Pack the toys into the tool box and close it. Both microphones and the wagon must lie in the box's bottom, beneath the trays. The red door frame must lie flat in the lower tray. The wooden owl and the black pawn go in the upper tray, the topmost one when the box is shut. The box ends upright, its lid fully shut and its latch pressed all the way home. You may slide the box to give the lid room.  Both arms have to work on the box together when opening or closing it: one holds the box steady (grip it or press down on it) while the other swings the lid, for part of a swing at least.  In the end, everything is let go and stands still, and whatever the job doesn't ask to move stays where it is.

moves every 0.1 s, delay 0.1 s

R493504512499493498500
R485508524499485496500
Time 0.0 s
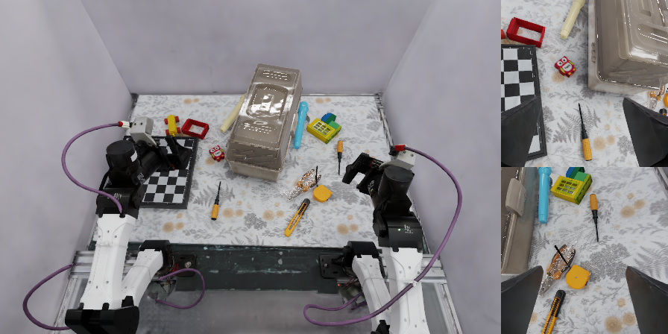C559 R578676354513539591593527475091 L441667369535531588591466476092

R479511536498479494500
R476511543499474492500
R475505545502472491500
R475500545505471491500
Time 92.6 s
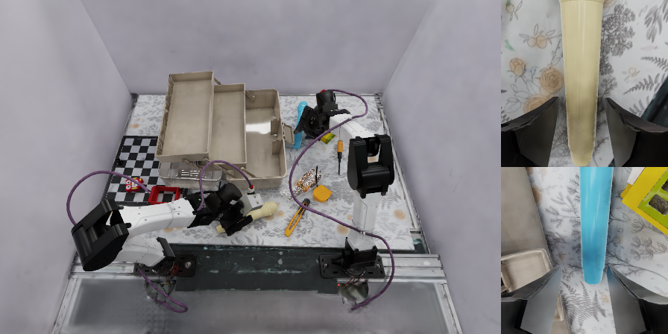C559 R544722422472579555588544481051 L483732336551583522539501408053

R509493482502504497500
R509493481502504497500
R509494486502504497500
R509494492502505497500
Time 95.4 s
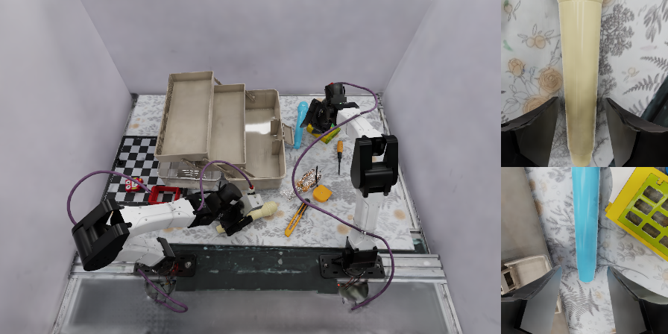C559 R551716427475579556588543479051 L483732335551583521539500408053

R498498501
R497497500
R497498500
R497497500
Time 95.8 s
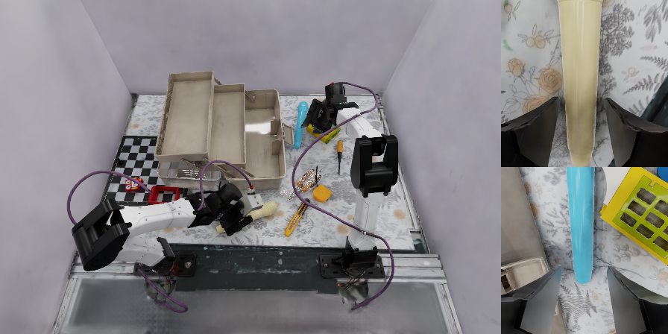C559 R551716427476579557588542479051 L483732335551583521539500408053

R498498500
R498497500
R499497500
R499498500
R499498501
R499498501
R499498501
R500498501
R500498501
hold
L500500500500500500460
L500500500500500500460
L500500500500500500460
L500500500500500500469
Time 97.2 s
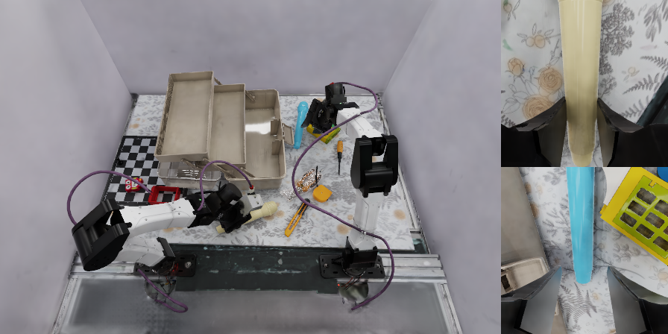C559 R551716427476579557588542479051 L483732335551583521539500408032

L500500500500500500469
L500500500500500500469
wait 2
L500490500
L500481500
L500468500
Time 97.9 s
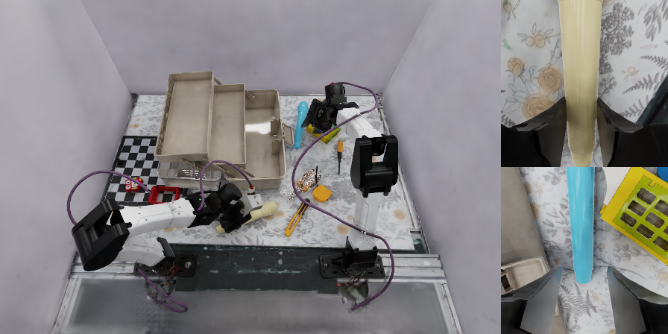C559 R551716427476579557588542479051 L483731335550584521539500408032

L501458500
L502449499501498499490
L501447497500496500490
L505444493499488501490
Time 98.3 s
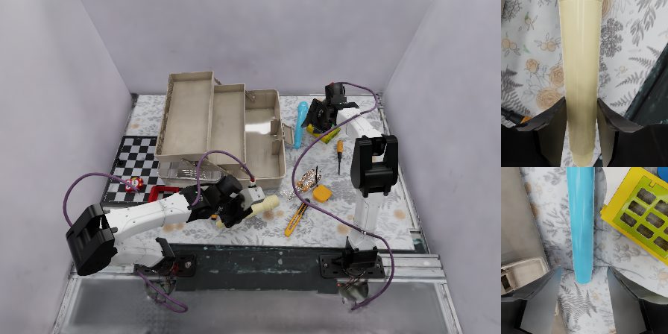C559 R551716427476579557588542479051 L485716336552583522539500408032

L508443489499480502490
L512446495498473502490
L512452506498468502490
L511465526498465504490
